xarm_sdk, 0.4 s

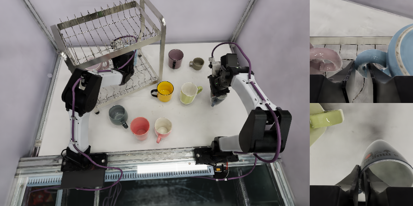R 270 -319 118, 37 5 -93, 11 -99 -1, 8. L 532 176 110, 85 47 -23, 47 -88 -9, 17. Camera -155 -4 857, 47 -3 -88, -6 -100 0
right.set_servo_cartesian([269.8, -318.7, 117.6, -179.2, -22.0, 5.8])
right.set_gripper_position(72)
left.set_servo_cartesian([531.7, 176.4, 110.3, -158.7, -75.8, 7.1])
left.set_gripper_position(155)

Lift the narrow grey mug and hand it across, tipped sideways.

right.set_gripper_position(0)
left.set_servo_cartesian([541.9, 165.5, 115.2, -172.5, -77.5, 17.3])
left.set_gripper_position(0)
